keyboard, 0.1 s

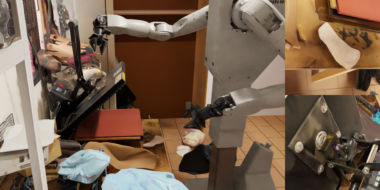R -260 335 1668, 4 72 -69, -77 -42 -48, 47. L 211 603 1267, -71 57 42, 7 -53 85, 55. Base. Camera 819, 0 34 94, 100 0 0

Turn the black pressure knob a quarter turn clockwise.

R> a3 f1 s2 k1 j1 x1 L> x1
